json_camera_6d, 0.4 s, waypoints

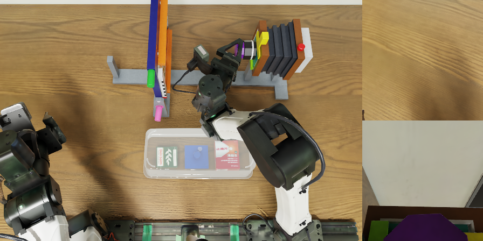R 152 -191 824, 52 -81 25, -3 -31 -95, 67. L -343 7 697, -37 -58 72, 91 -40 15, 70. Camera 890, 1 -33 -94
{"right": {"position": [0.152, -0.191, 0.824], "rotation": [-0.851, -0.489, 0.189, -0.030, -0.315, -0.949], "gripper": 0.067}, "left": {"position": [-0.343, 0.007, 0.697], "rotation": [-0.200, -0.711, -0.674, 0.906, -0.396, 0.149], "gripper": 0.070}}

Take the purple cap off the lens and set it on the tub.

{"right": {"position": [0.152, -0.191, 0.825], "rotation": [-0.851, -0.488, 0.191, -0.032, -0.315, -0.949], "gripper": 0.033}, "left": {"position": [-0.343, 0.007, 0.698], "rotation": [-0.201, -0.712, -0.673, 0.905, -0.398, 0.150], "gripper": 0.070}}
